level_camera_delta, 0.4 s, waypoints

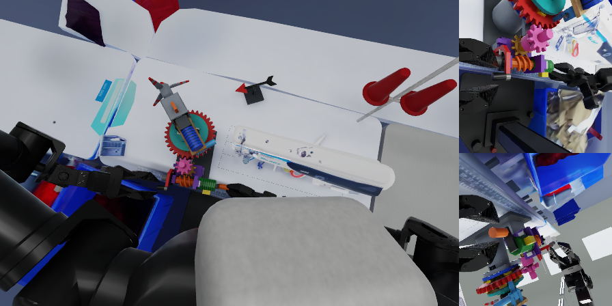R 0 801 35, -92 10 38, 7 -91 42, 30. L -239 725 39, 72 69 -8, -15 4 -99, 28. Camera 863, 0 98 20, 100 0 0

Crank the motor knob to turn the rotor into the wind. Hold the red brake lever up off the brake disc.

R486501506501500500499 L512510499500500500499
